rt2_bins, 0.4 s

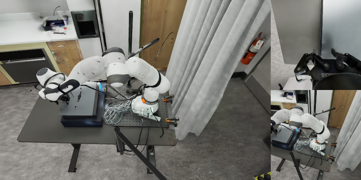R -680 -69 162, -1 3 -100, 100 6 -1, 72. Camera -116 -743 1155, -1 64 -77, 100 2 0

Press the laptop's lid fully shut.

0 128 127 118 128 128 128 50
